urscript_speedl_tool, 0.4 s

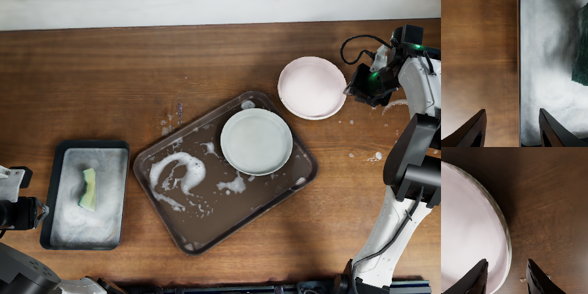R 343 838 465, -25 94 24, 88 32 -36, 34. L -420 827 157, 17 95 25, 98 -18 0, 46. Camera 894, 0 93 35, 100 0 0

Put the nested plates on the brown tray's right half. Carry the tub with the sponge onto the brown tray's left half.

speedl(in_tool([-0.002, 0.001, 0.031, 0.00, -0.01, 0.00]), a=5) # right
rq_move(161) # right
speedl(in_tool([0.000, 0.002, 0.032, 0.00, 0.00, 0.00]), a=5) # left
rq_move(132) # left
